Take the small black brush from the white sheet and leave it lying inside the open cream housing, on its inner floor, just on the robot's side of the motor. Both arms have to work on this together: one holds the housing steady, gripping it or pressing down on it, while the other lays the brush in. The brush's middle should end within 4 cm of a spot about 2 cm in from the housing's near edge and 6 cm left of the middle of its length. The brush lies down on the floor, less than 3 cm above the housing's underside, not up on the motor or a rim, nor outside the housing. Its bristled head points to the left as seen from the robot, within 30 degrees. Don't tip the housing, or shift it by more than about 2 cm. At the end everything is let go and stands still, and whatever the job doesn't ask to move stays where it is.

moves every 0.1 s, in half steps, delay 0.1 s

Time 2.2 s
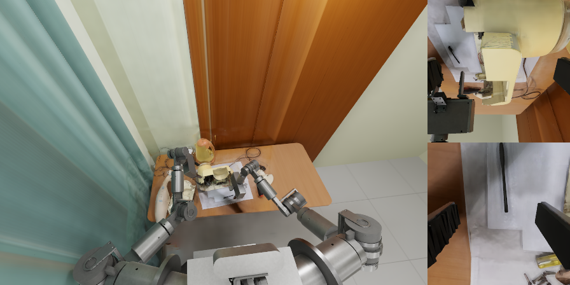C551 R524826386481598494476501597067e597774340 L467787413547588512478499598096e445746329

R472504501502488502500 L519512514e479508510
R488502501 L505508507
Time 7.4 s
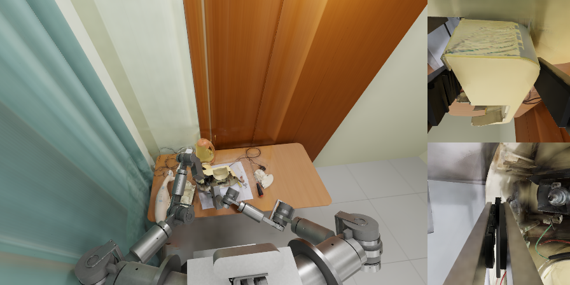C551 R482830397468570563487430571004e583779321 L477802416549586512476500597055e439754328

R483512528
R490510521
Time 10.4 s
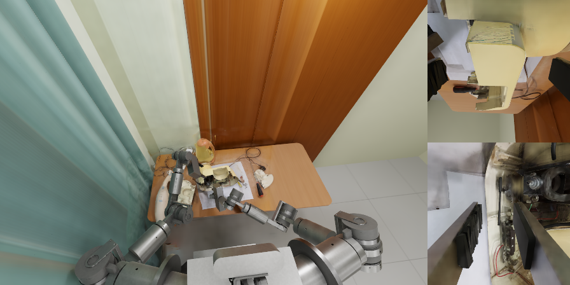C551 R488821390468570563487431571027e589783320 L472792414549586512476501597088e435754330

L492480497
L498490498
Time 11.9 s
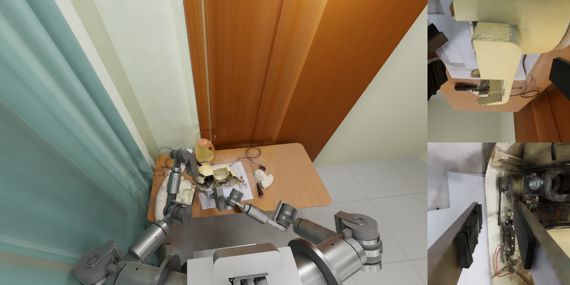C551 R488821390468570563487431571027e589783320 L470789414549586512476500597088e433754331

hold
hold
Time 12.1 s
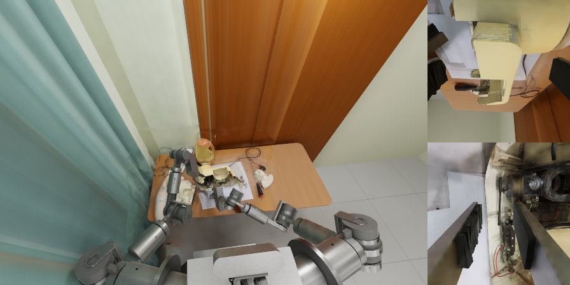C551 R488821390468570563487431571027e589783320 L470789414549586512476500597088e433754331

hold
hold
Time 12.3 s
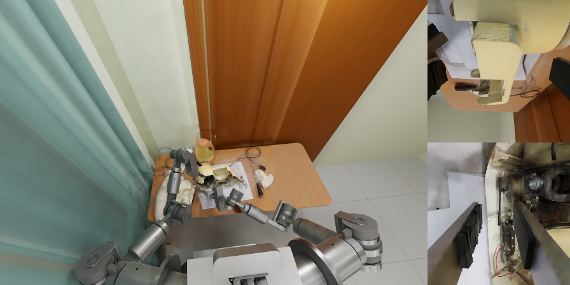C551 R488821390468570563487431571027e589783320 L470789414549586512476500597088e433754331

hold
hold
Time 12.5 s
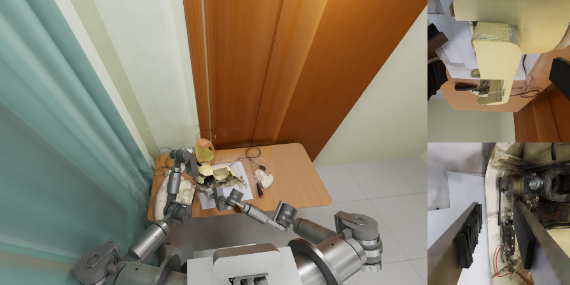C551 R488821390468570563487431571027e589783320 L470789414549586512476500597088e433754331

done
